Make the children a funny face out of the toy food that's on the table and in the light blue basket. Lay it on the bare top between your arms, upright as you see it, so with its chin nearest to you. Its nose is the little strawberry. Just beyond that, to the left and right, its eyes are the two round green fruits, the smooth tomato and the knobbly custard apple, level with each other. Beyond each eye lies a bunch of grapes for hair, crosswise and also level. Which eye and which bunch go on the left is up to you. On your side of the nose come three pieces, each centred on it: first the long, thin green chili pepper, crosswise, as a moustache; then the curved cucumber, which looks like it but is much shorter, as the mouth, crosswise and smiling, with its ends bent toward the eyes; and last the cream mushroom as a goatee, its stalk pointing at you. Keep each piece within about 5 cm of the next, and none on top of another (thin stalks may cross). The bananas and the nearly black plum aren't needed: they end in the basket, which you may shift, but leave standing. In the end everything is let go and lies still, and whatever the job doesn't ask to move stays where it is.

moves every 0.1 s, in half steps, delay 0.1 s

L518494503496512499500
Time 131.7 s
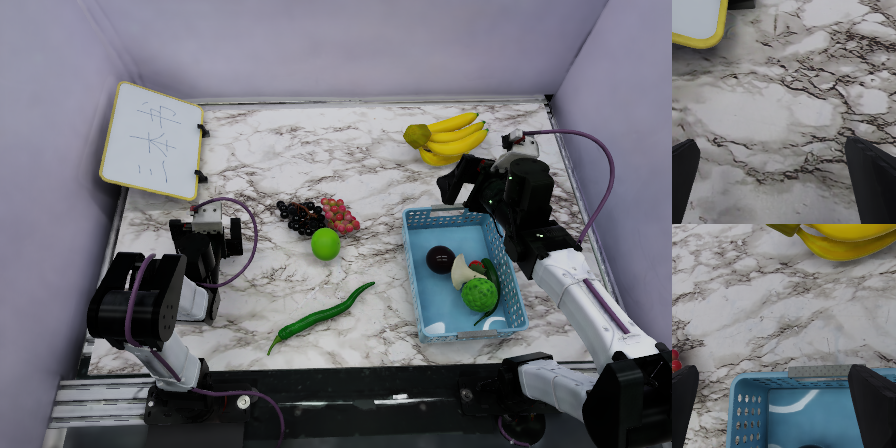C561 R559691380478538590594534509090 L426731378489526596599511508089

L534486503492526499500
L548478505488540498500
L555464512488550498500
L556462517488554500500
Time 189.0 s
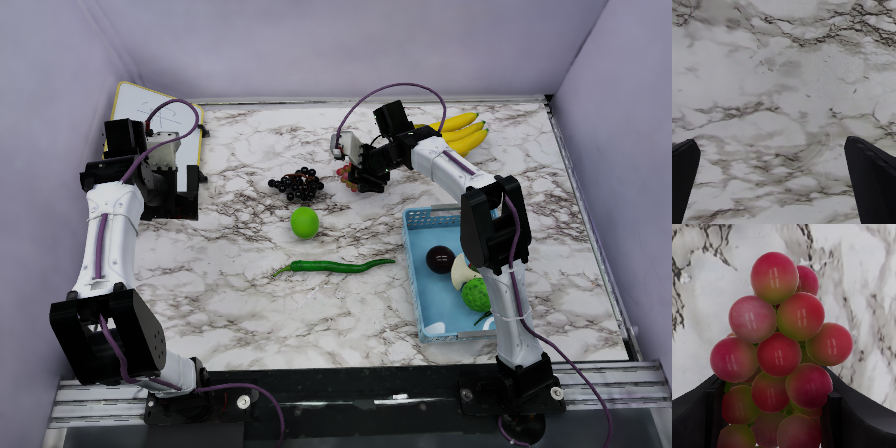C561 R511734409439577521509481598047 L416701367501589545600499499089

R495528479490496502490
R497524479490496502490
R497522479490496502490
R497522479490496502490
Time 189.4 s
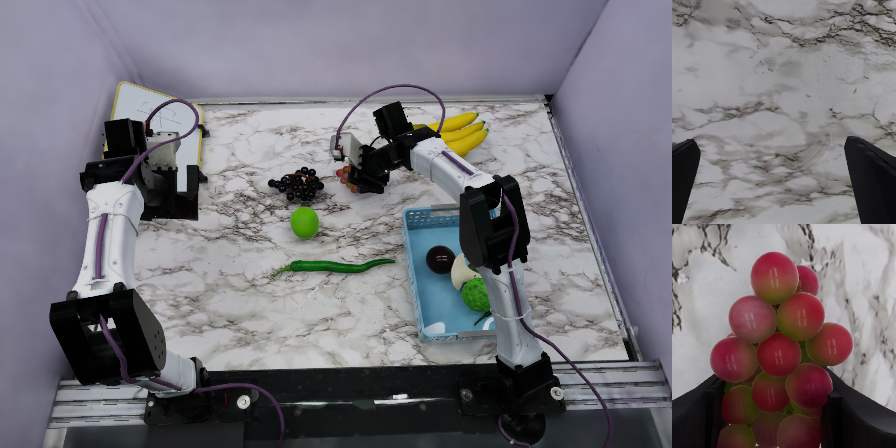C561 R510735409439577520509481598047 L416701367501589545600499499089

R497520479490496502490
R499518482491496503490
R500512488494498501490
R499504494
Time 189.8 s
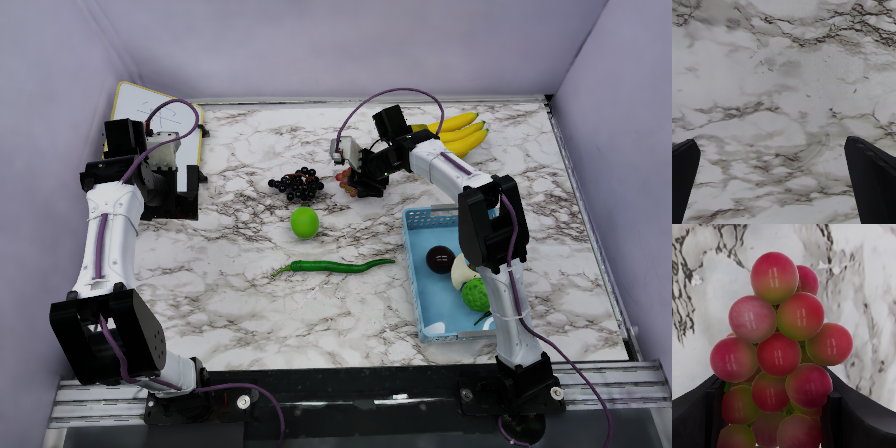C561 R510738406438577516508485599047 L416701367501589545600499499089

hold
hold
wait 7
R502498500500500500536
R502498500500500500536
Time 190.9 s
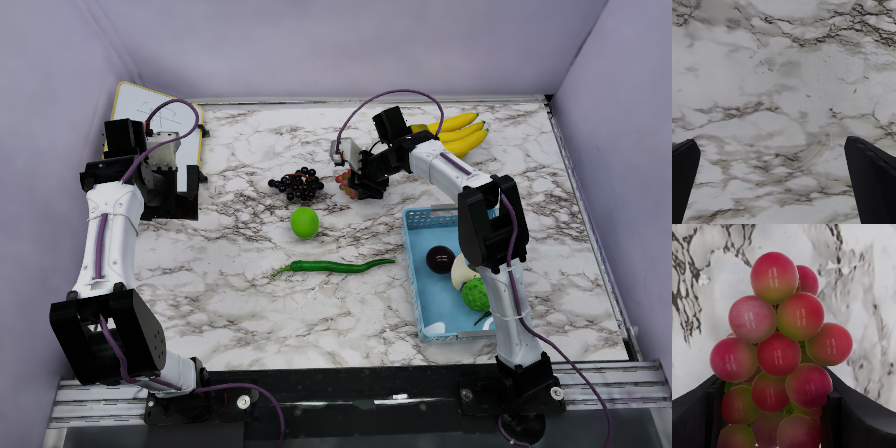C561 R510738406438577515507486599048 L416701367501589545600499499089

R500498500502500500534
hold
R500496502
R501496504
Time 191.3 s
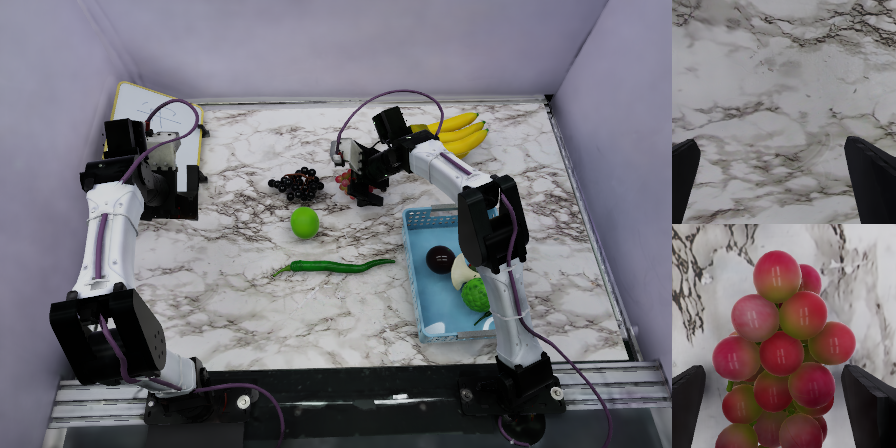C561 R510738405438577515507487599082 L416701367501589545600499499089

R499496504
R500496502
R500496502
hold
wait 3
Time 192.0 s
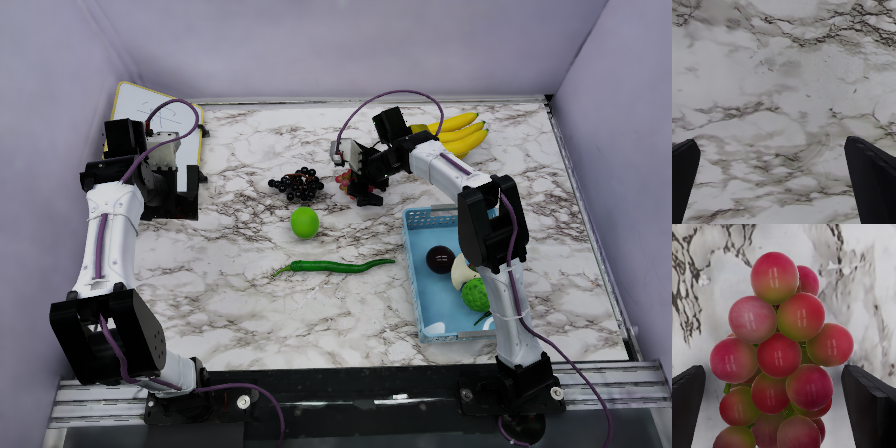C561 R510738406438577515507486599082 L416701367501589545600499499089

R500494500
R500494502
R500492502
R502492502
R502494502
R500494502
R500494502
R500480500500500500507
R500466498500500500507
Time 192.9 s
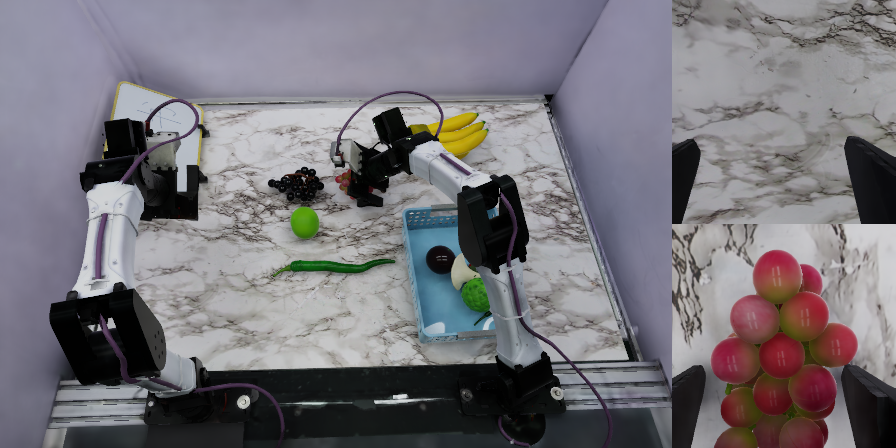C561 R510739406438577515507486599083 L416701367501589545600499499089

R499450494500500500505
R499436494
R499406492
R500386490
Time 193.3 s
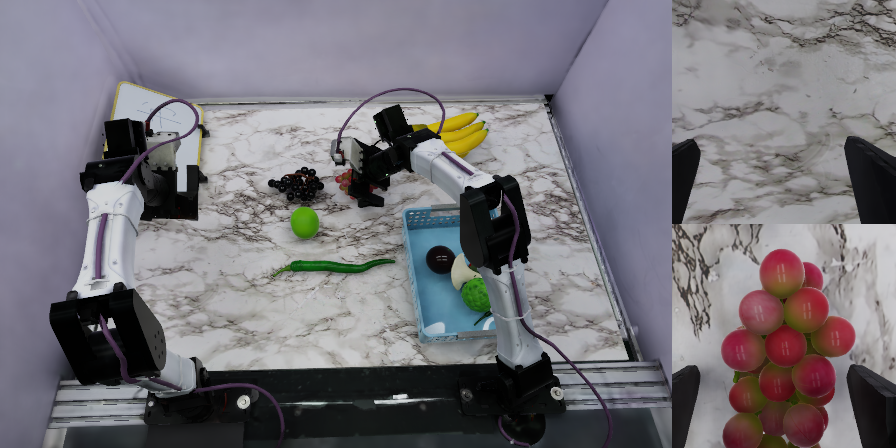C561 R510735405438577515507487599088 L416701367501589545600499499089

R513376468501508494500
R527374445498514488500
R546410424495520481500
R556450412491522478500
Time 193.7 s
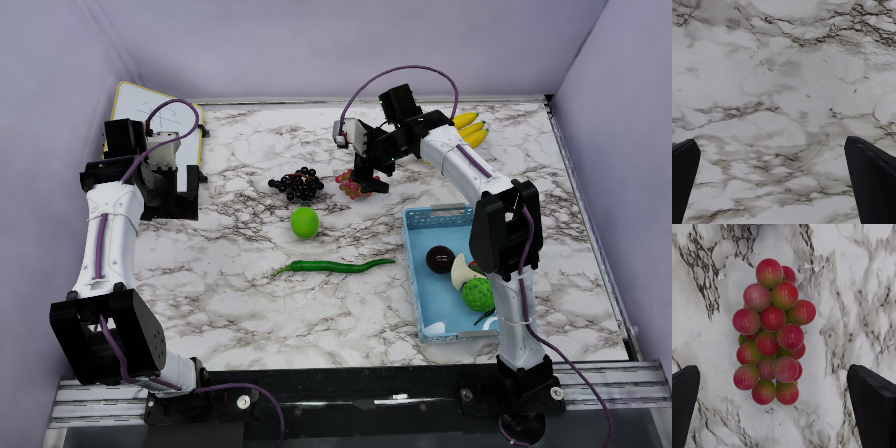C561 R512713402439576521510481598088 L416701367501589545600499499089

R567494407486524476500
R552522435485520479500
R551524443487522480500
R552518441489522480500
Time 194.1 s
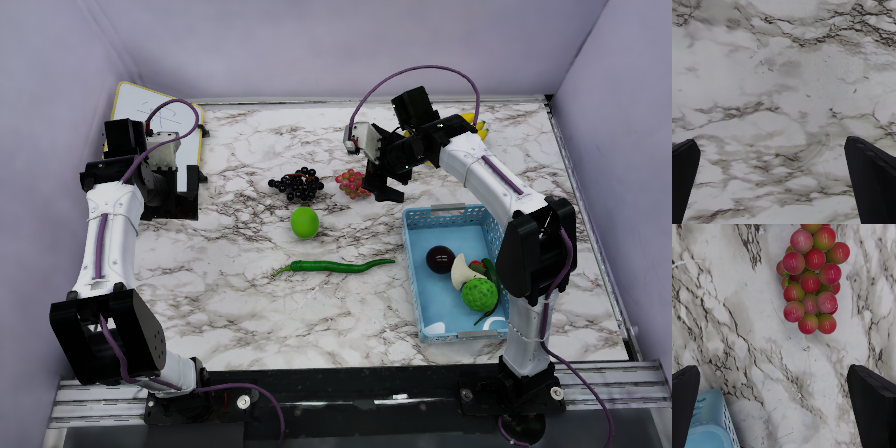C561 R520709390446581523516483597088 L416701367501589545600499499089

R562510427491524478500
R544498448494518485500
R544492448496520485500
R549498445495520483500
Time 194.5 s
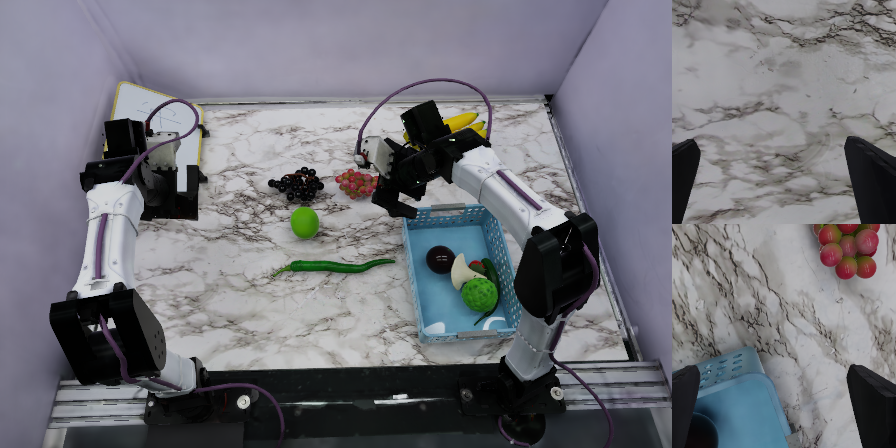C561 R527708382452584526522483596088 L416701367501589545600499499089

R562514427489524478500
R547512443491518482500
R549504443491520482500
R552506439489520480500
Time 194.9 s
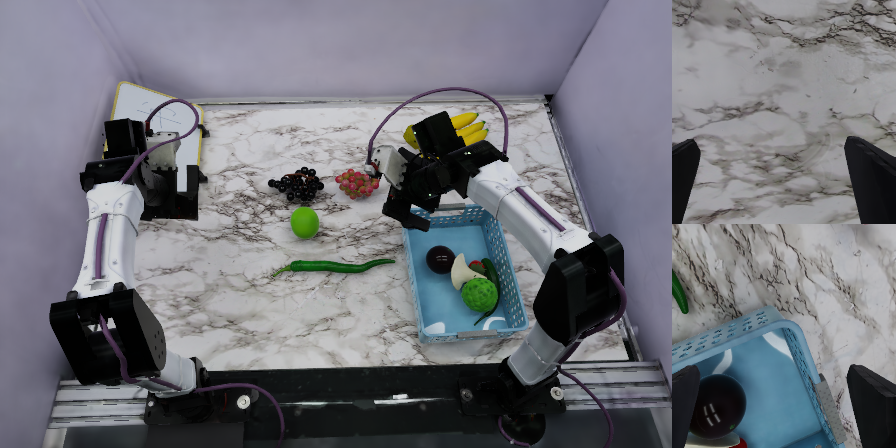C561 R534706374459586529528482594088 L416701367501589545600499499089

R564512423485524477500
R552512437487520480500
R554508438487520480500
R556510436487520480500
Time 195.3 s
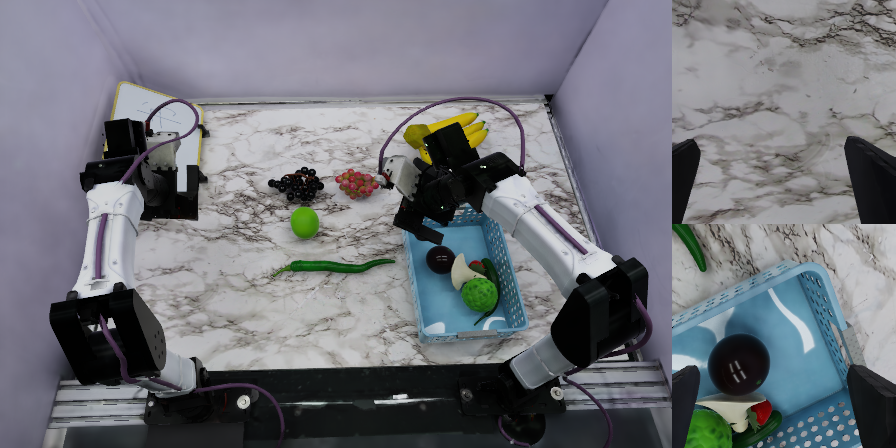C561 R541703365466589531535481592088 L416701367501589545600499499089

R567516421483522477500
R554514436485518479500
R556508436487520480500
R559510434485522479500
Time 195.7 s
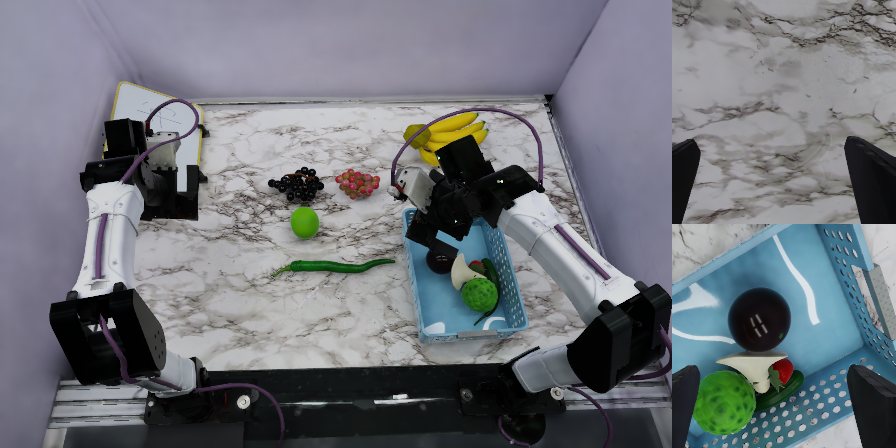C561 R548702357472591531540481590088 L416701367501589545600499499089

R569514420481524477500
R555512434483520479500
R559512434483520479500
R563520433483522477500
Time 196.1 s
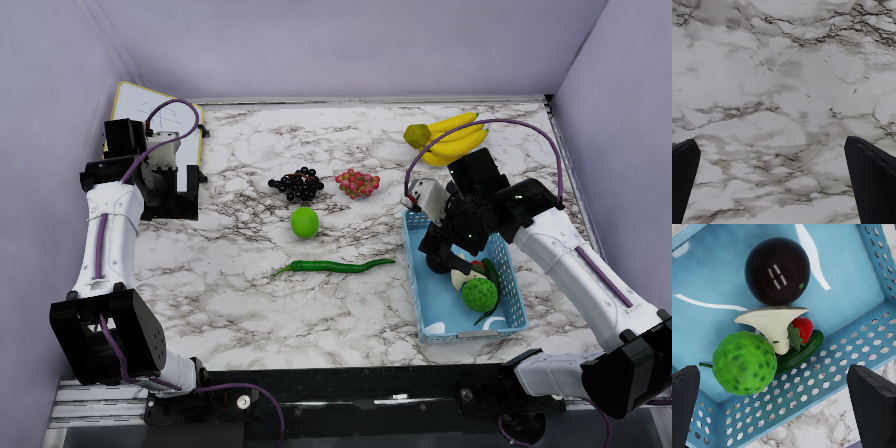C561 R555700347479593531546481587088 L416701367501589545600499499089

R573526420480524475500
R562520437483520477500
R559538448485518479500
R555556460485516481500
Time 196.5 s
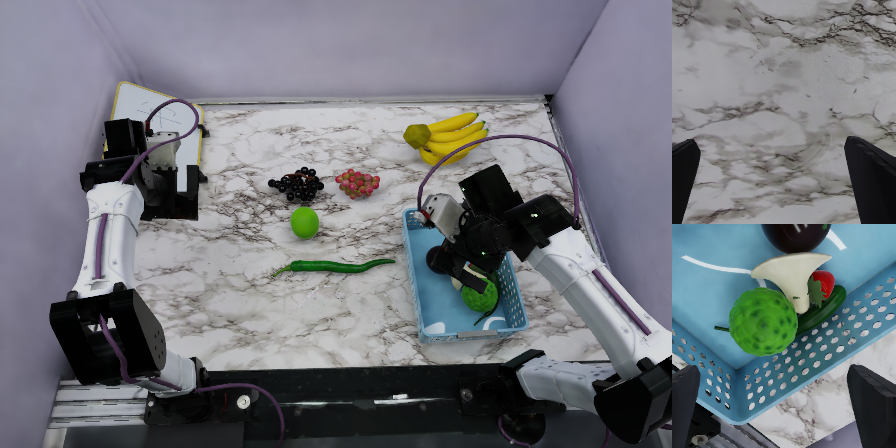C561 R561701339485595529550482585088 L416701367501589545600499499089

R557572460483516481500
R546558475488516484500
R531546495494510487500
R519540505498508490500
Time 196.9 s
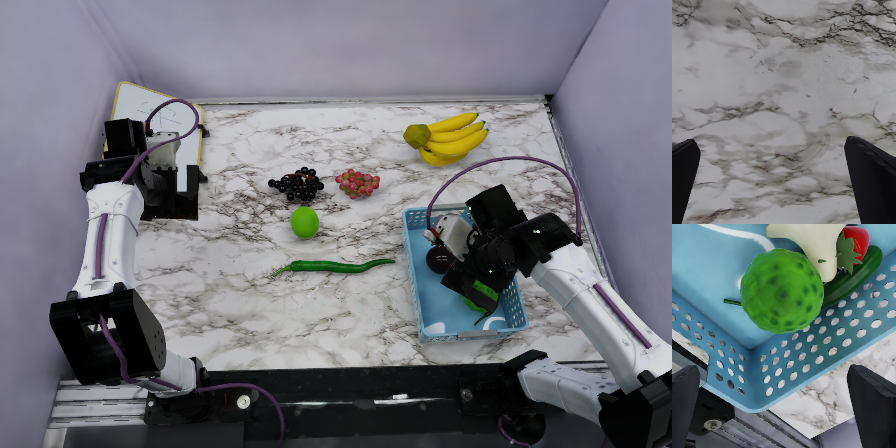C561 R568710332492597523554485583088 L416701367501589545600499499089

R515540510497506491500
R514536512497506491500
R512532512497504491500
R512530512497504491500
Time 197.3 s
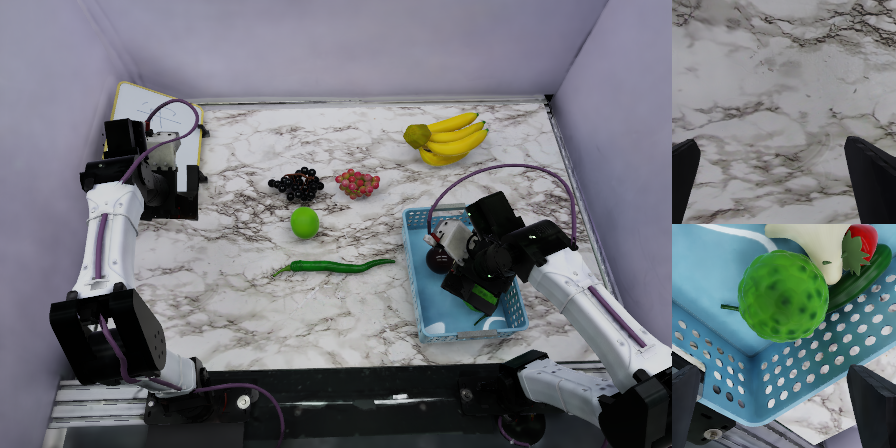C561 R569714332492597523555485582088 L416701367501589545600499499089

R513530508497502491500
R513532508495502491500
R513528506495502491500
R511520506495502491500
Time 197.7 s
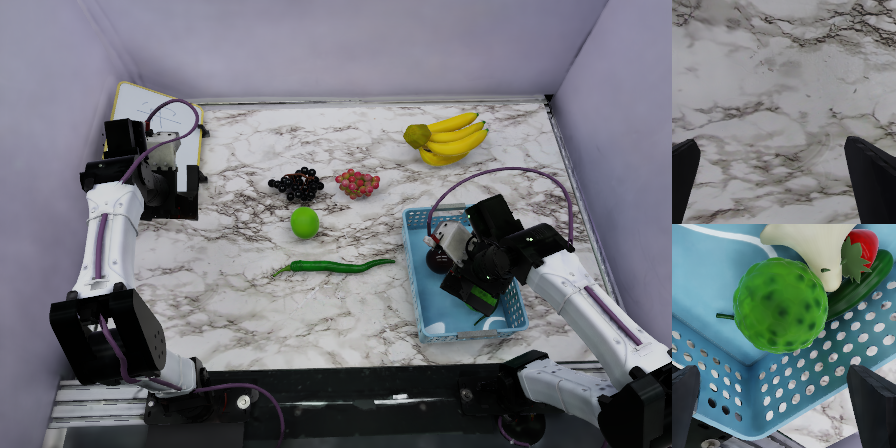C561 R569716333492597524555484582088 L416701367501589545600499499089

R512516504495502491500
R512514504495502491500
R512514502493502491500
R512514500493502491500
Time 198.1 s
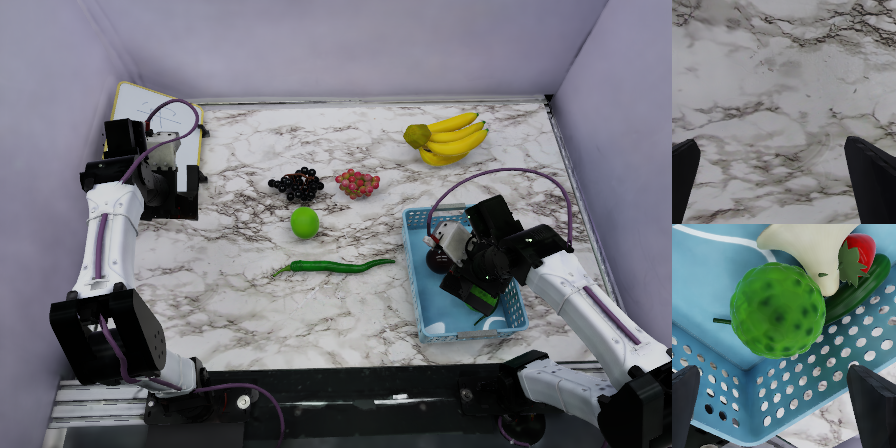C561 R569717334492597525555483582088 L416701367501589545600499499089

R510514500493502491500
R508510499495502493500
R506504499
hold
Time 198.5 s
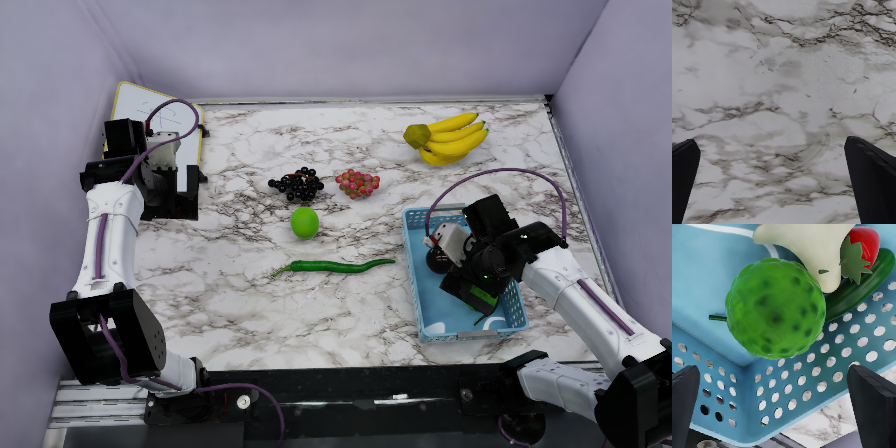C561 R570719334496597522555484582088 L416701367501589545600499499089

hold
hold
hold
R497524506
R496544514
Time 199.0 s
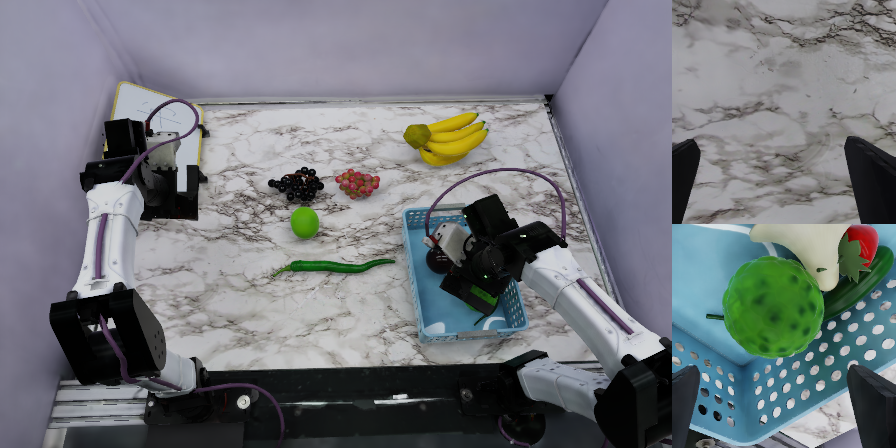C561 R571719334496597522555483582088 L416701367501589545600499499089

R496546514
R495546517
R495536521508500503500
R495536519508498503500
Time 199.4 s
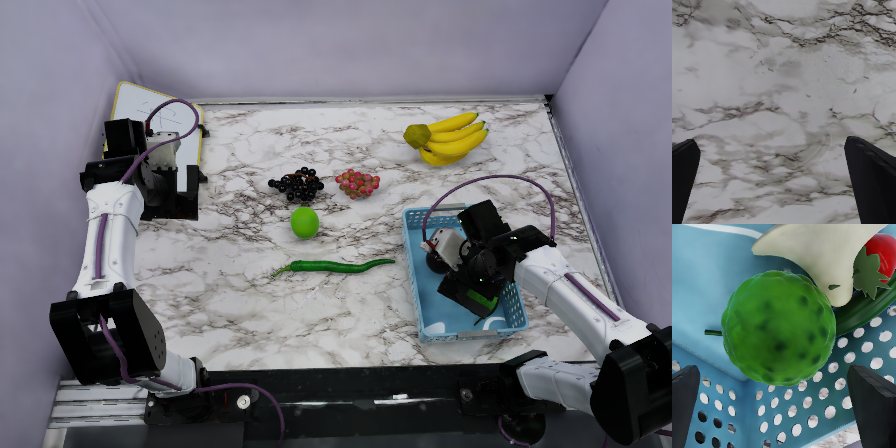C561 R571727334497598520556485582088 L416701367501589545600499499089

R496526516506498503500
R496520516506498503500
R496518516
R498520512
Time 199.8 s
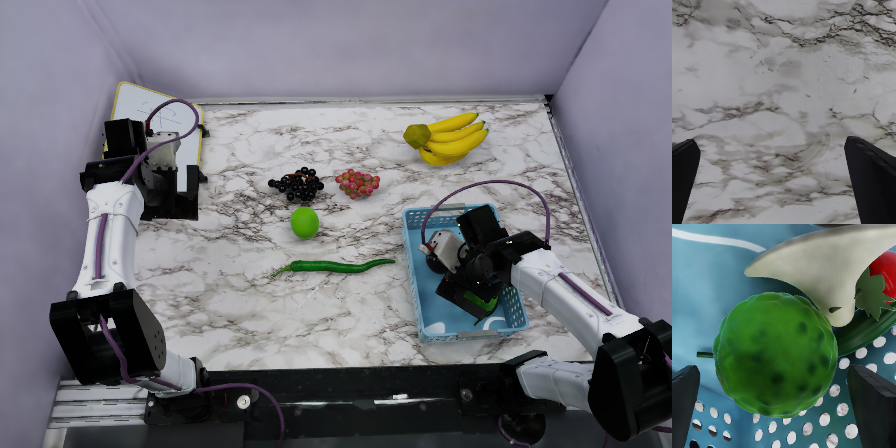C561 R571730335497598521556484581088 L416701367501589545600499499089

R497518508
R497516508
R497516510
R497518510
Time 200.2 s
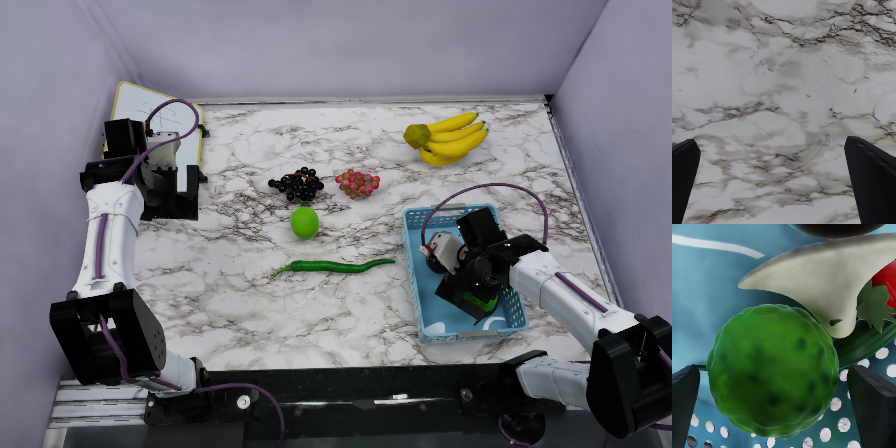C561 R571733336497597522556483581088 L416701367501589545600499499089

R497516508
R495508507
R495504505
R495502505
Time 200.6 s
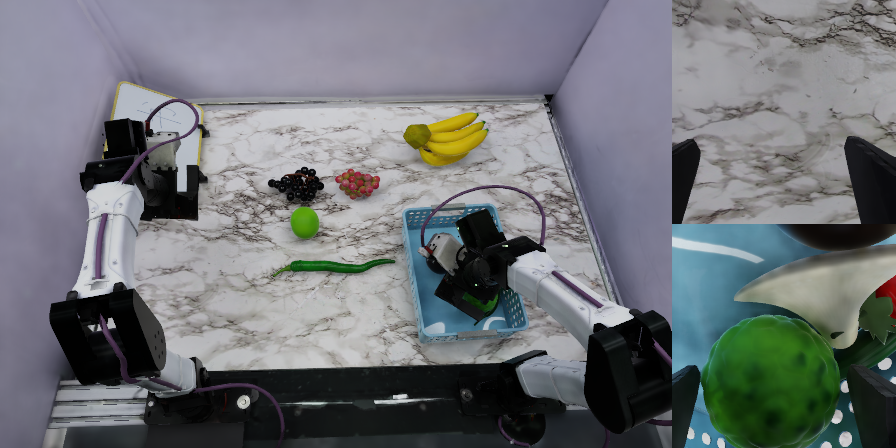C561 R572735336497597522556483581088 L416701367501589545600499499089

R495502503
R496502501
R496502501
hold
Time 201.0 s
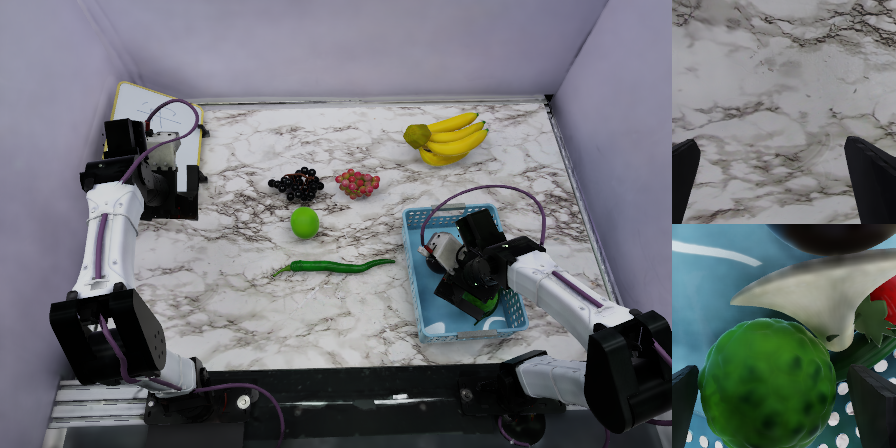C561 R572735337497597523556483581088 L416701367501589545600499499089

R498500500498498502460
R498500500498500502460
R498500500500500502460
R498498500500500502460
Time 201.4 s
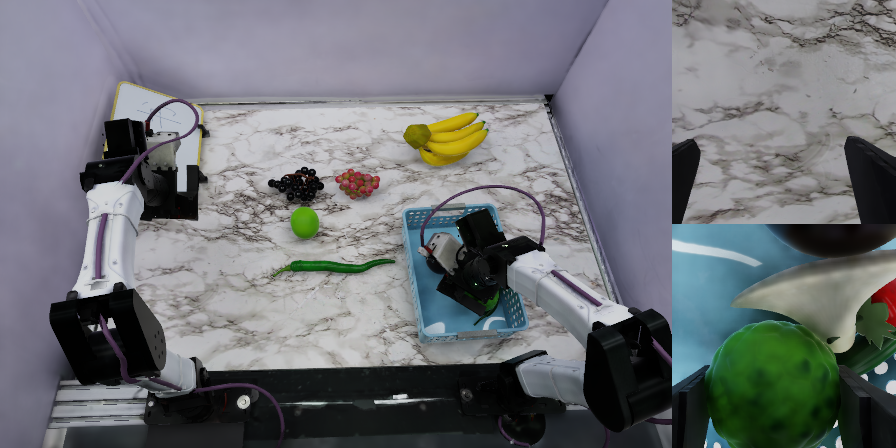C561 R572735337497597523555483581068 L416701367501589545600499499089

R498498500500500502460
R498498500500500502460
R498486500
R496474499
R498456500
R498438500
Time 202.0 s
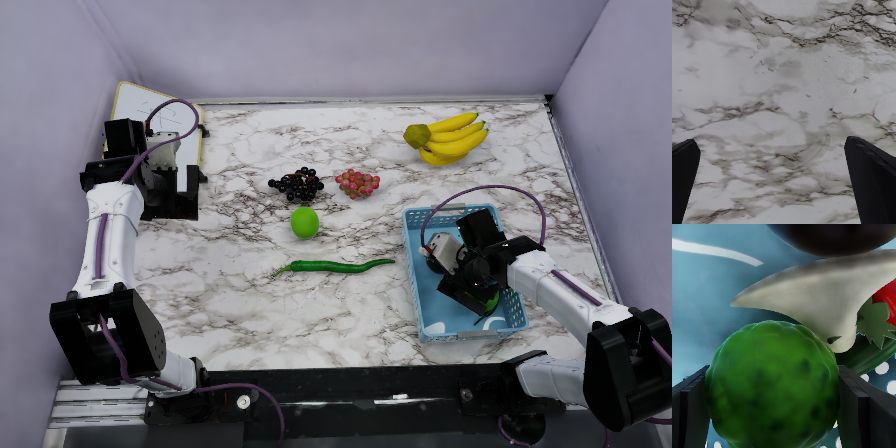C561 R572735336497598522555484582068 L416701367501589545600499499089

R497410504
R500392500
R501390494
R504398488
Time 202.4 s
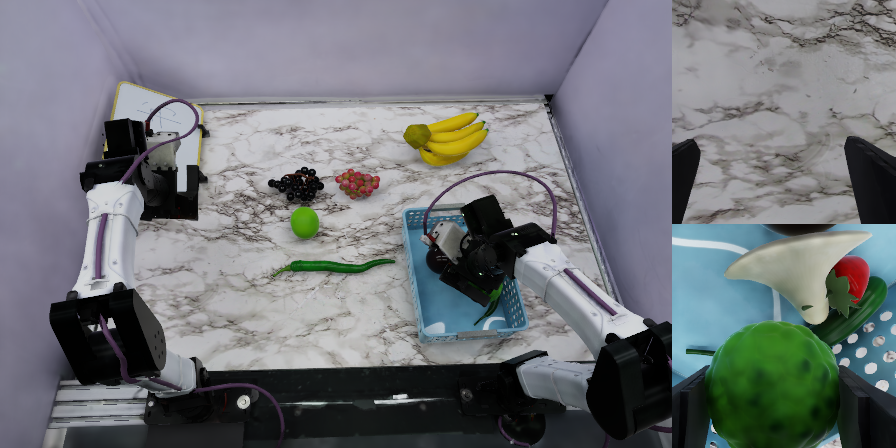C561 R570721339495597525556482581068 L416701367501589545600499499089

R507434481494500497490
R507462479492500497490
R507484481492500497490
R504486486
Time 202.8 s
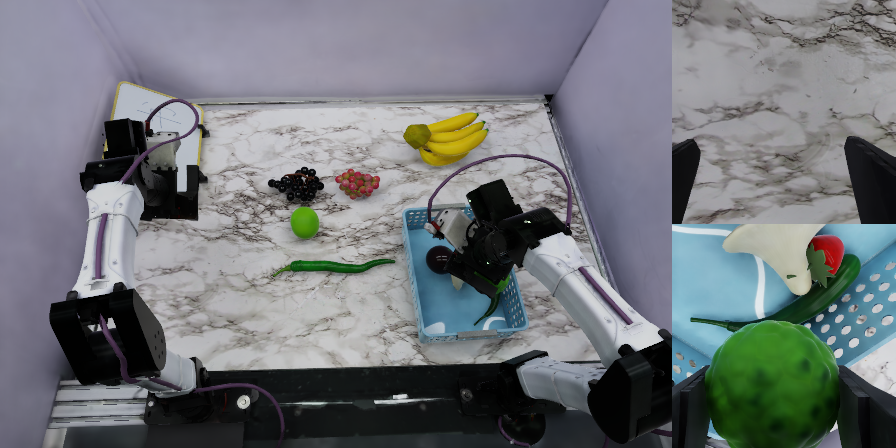C561 R571715338496597522555484582068 L416701367501589545600499499089

R501486494
R500484498
R500486502
R500490502
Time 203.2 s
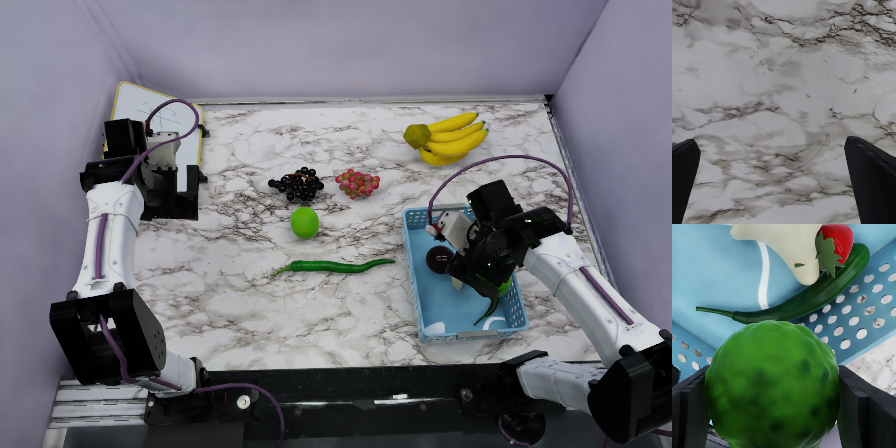C561 R571713337496598521555484582068 L416701367501589545600499499089

R500494500
hold
hold
hold
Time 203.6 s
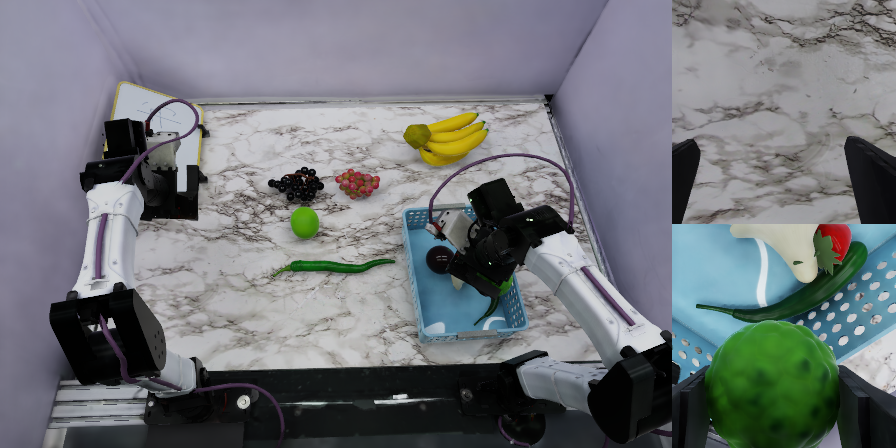C561 R571713337496598521555484582068 L416701367501589545600499499089

hold
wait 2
R484478514
R468456525502498500490
R445456540502496500490
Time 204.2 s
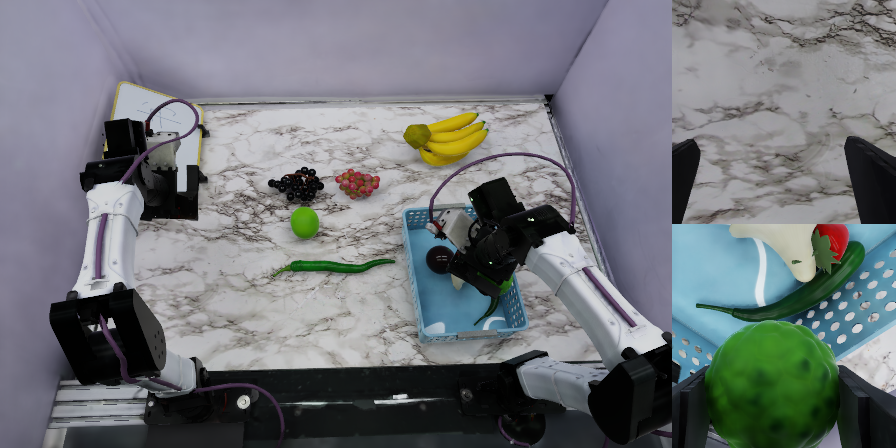C561 R571711338496597523555483582068 L416701367501589545600499499089

R432476544498494498490
R431498542493494495490
R451506531493498495490
R450502535495500495490
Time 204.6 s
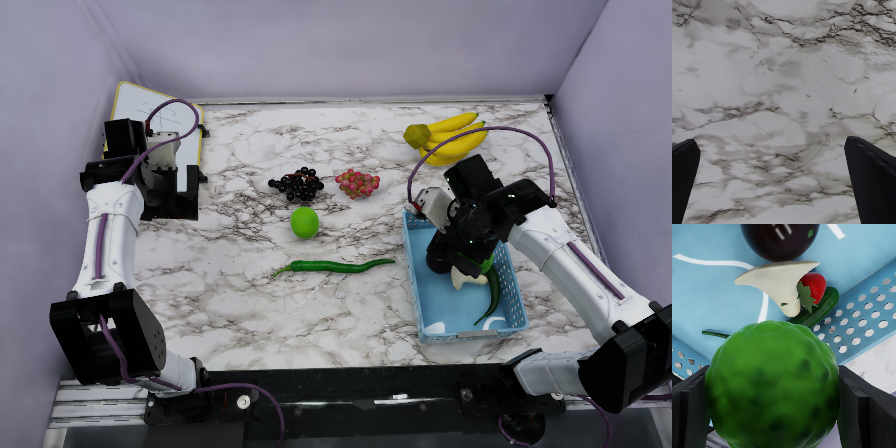C561 R558705346493597523551484585068 L416701367501589545600499499089

R446498538499500496490
R432494548499496496490
R446500538
R448502536497498493490
